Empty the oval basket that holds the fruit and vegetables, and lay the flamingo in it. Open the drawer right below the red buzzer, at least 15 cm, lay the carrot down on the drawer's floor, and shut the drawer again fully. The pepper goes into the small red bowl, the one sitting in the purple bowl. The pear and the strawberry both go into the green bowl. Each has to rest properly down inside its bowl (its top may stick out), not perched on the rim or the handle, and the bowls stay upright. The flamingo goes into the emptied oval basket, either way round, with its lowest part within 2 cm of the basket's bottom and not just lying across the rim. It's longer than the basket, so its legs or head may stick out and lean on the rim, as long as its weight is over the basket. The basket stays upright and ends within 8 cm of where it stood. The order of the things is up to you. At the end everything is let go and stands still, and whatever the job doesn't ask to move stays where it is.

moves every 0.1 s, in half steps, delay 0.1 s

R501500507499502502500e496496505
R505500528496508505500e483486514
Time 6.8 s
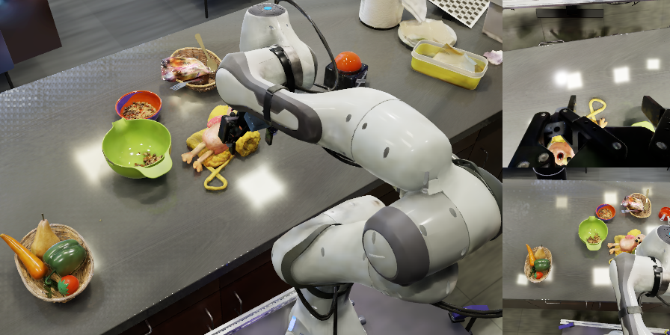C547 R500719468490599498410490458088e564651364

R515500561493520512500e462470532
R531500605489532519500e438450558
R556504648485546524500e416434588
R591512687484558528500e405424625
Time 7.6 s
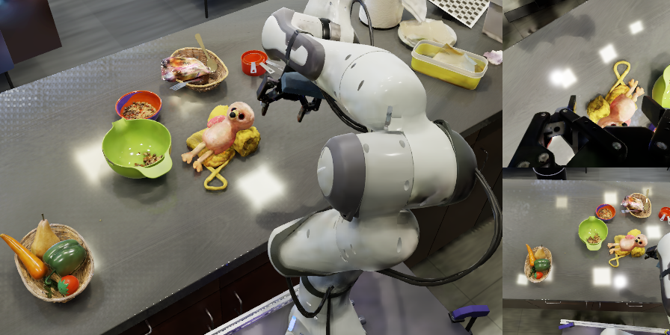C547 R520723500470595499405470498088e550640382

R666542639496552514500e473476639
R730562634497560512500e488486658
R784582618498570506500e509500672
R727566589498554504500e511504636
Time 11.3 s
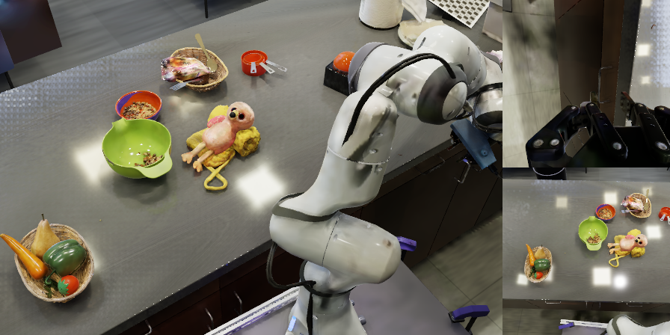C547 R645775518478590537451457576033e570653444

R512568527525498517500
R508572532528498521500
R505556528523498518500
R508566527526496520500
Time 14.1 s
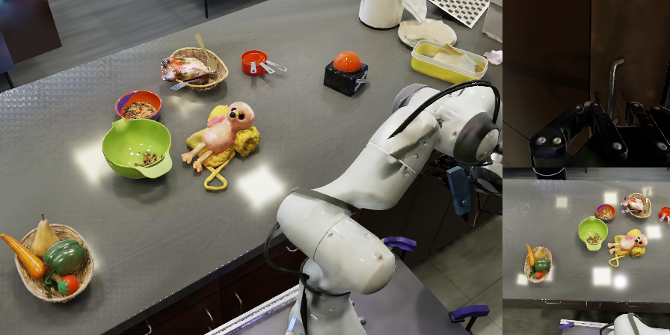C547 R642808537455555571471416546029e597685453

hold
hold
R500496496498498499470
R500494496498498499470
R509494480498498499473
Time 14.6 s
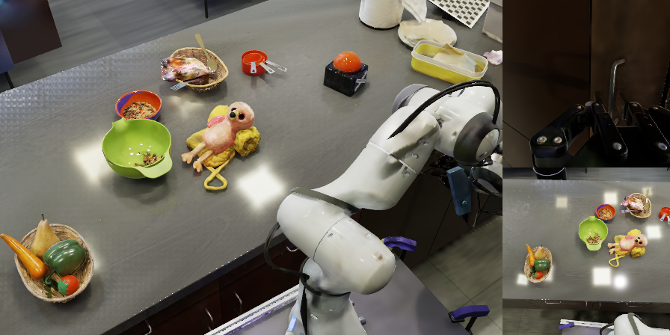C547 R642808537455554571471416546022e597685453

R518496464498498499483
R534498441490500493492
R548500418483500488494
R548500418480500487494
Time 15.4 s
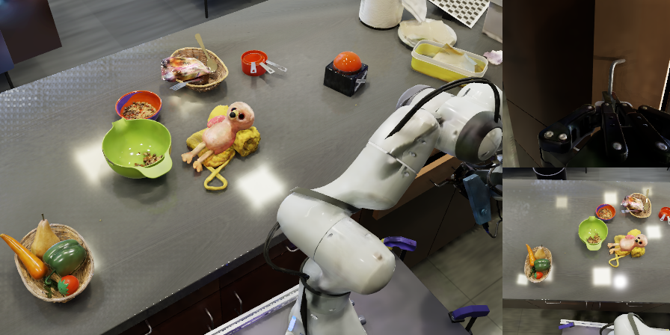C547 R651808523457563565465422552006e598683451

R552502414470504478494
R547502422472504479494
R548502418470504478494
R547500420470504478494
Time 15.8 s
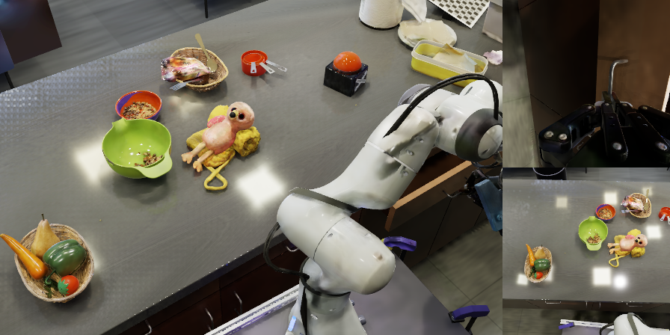C547 R658808512461571558461430560006e597681450

R545500426470504478494
R533500444477504482494
R528500451481504483494
R523500458483504484494
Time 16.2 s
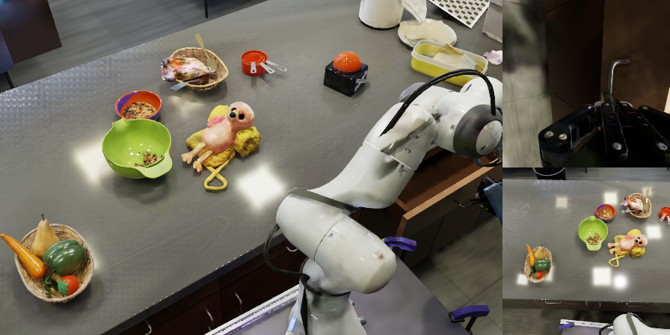C547 R664808503465579550457439566006e596679450

R522500459483504484494
R521500461483504484494
R520500465484504487494
R517500466486504487494
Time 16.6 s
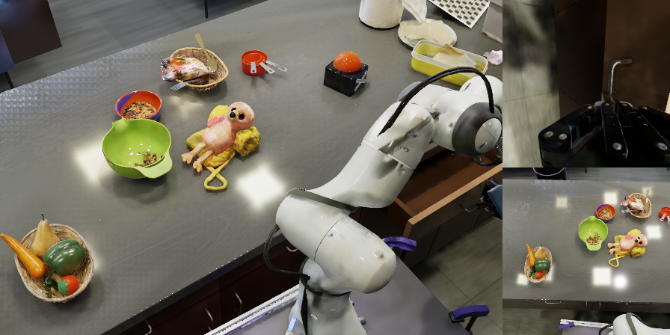C547 R667808499468582547455443569006e596678450

R516500468486504487494
R515500470488504488494
R515500470488504488494
R511500474488504488494
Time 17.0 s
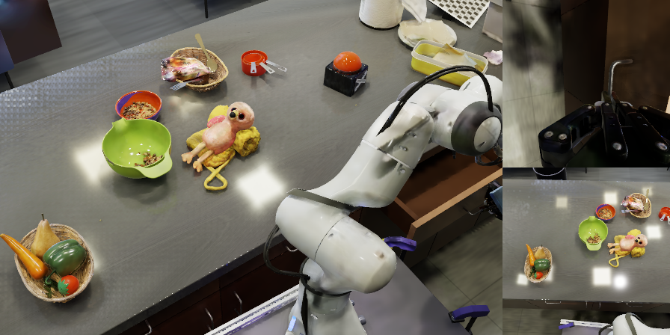C547 R669808497470584544454446571006e596678450

R509500480490504489494
R507500483491502490494
R504500486492502492494
R504500486492502492494
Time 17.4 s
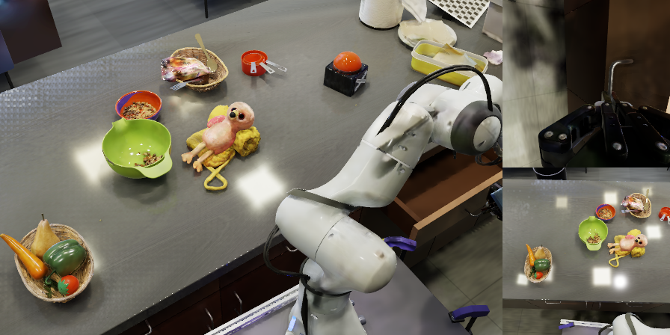C547 R670809495471585543453448571006e595678450

R504500486492502492494
R503500488492502492494
R502500490494502493494
R499500493
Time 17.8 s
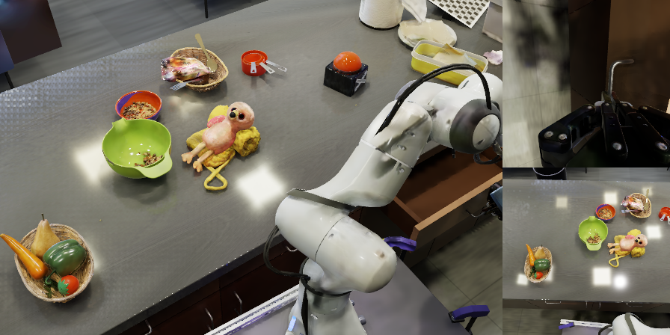C547 R670809494473587541452451573006e595677450

R498498495
R497498497
R496498498
R496498498501500503517
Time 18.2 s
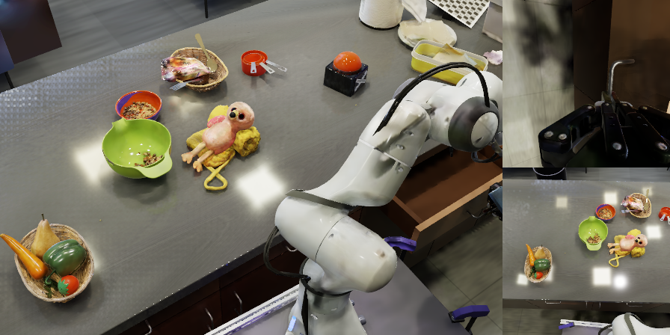C547 R671809494476588540452453574006e594676451

R496498500501500503517
R496498500501500503516
R497496507503500503507
R500494511
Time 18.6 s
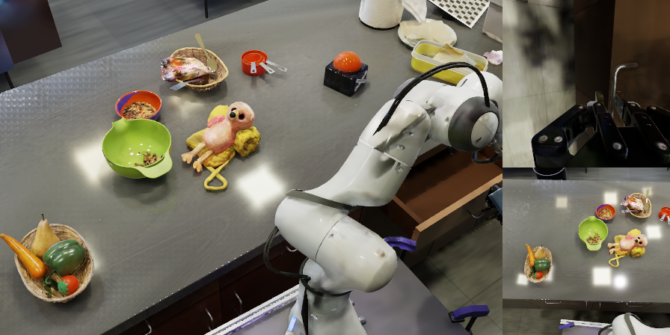C547 R670809492475589539452454574023e594676450

R500492511
R500492511
R500494511
R502496510
R504500506
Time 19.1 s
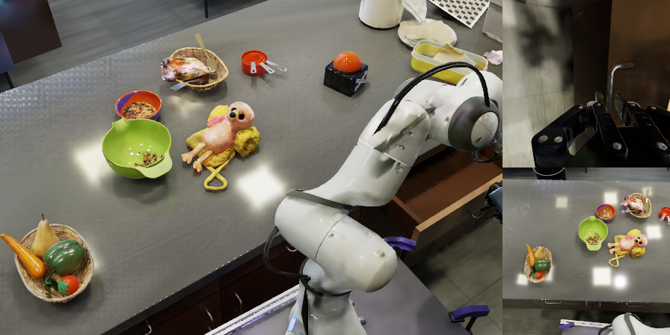C547 R670808493474588540452453574023e594676450

R503502503
R509490495499502497500
R513476484495502496500
R518450477482502486500
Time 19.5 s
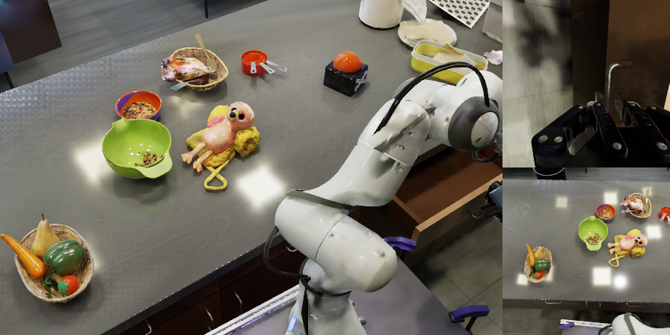C547 R670808493474588540452452574023e593675450

R520426469468500478500
R510410482458500471500
R492404499453500467500
R476408516452500464500
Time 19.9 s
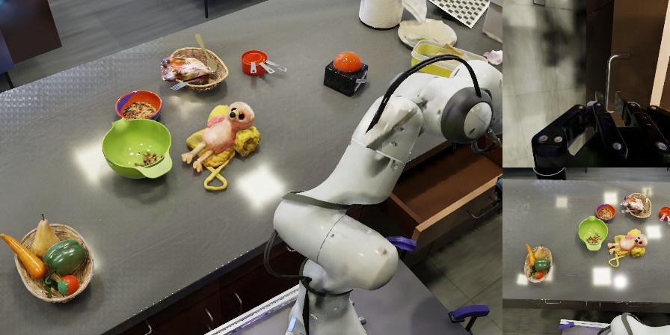C547 R674798490482594527449467579023e588670452

R466416523452500464500
R451414542466498472500
R442410558478498480500
R439400565488498486500
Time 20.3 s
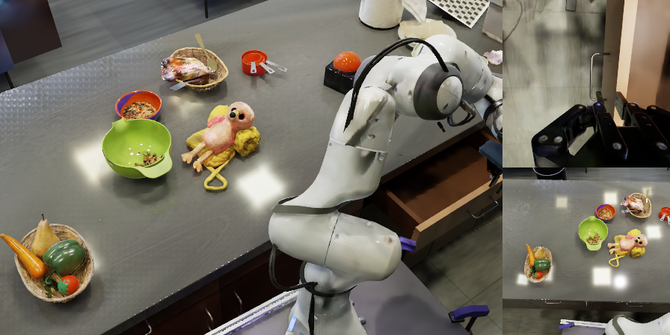C547 R670784497495600506445492583023e573663456

R438390563493498491500
R434376546495492496500
R435364531498486499500
R437354521500480500500
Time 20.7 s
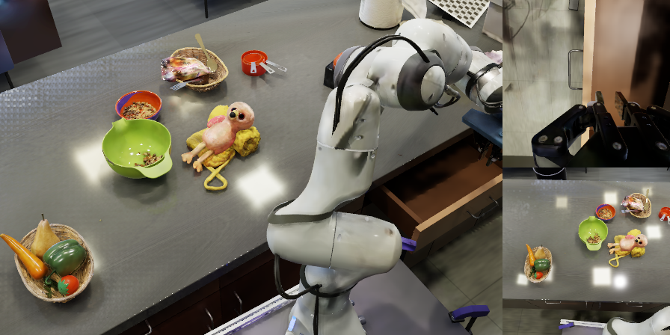C547 R661768509501600502443499582023e564656454

R438350517500478500500
R436350516500476500500
R435352520500476500500
R451396514499482502500
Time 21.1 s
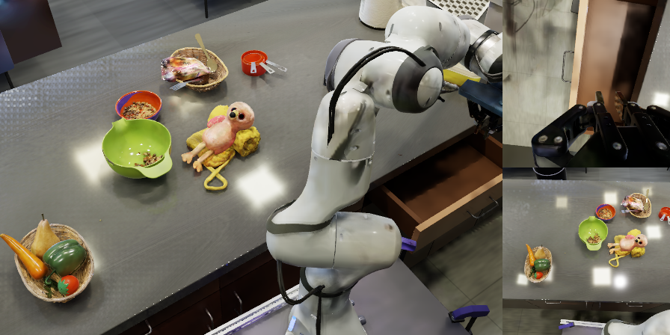C547 R653746512501600502434499575023e558648445

R469442506500490500500
R486480498
R495502496
R494508498
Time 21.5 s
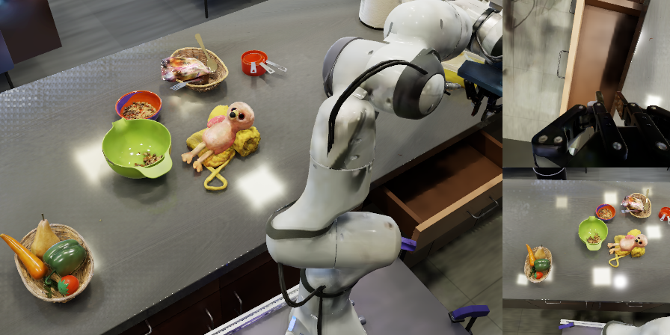C547 R649735514500600503431498572023e556645439

R494508498
R496506498
R498504499
hold
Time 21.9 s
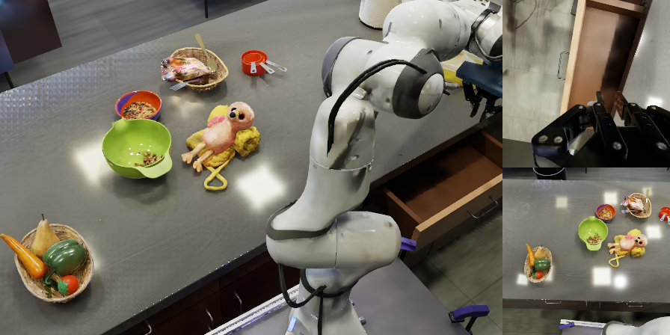C547 R648736513500600502430499571023e556645439

hold
hold
hold
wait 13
R487502516499498502500e498502506
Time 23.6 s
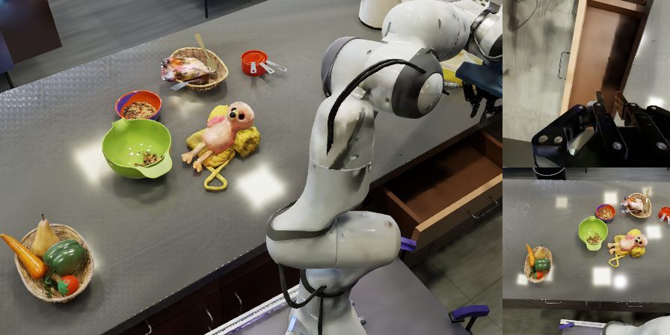C547 R648736513501600502430499571023e555645439

R442504558497492501500e488504512
R372508619497482501500e471506522
R283510681496472500500e448508534
R317506646494478498500e455508529
R254508662493472495500e441510531
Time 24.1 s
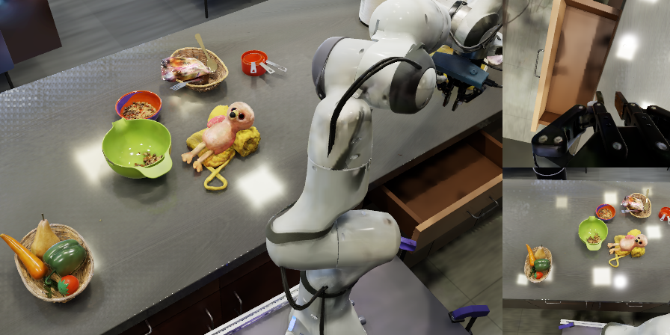C547 R629738530499600502424498565023e551645441

R177510663493464495500e426512531
R243506620496472498500e443508521
R152506615495466496500e421510521
R268502563497476497500e446508514
